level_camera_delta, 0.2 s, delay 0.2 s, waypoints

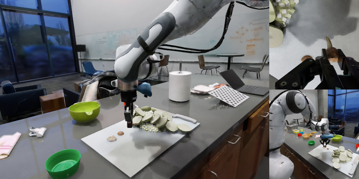R -35 339 667, 0 100 -1, -8 -1 -100, 24. Camera 429, -1 26 97, 100 4 0

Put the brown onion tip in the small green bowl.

R500500504501501500476
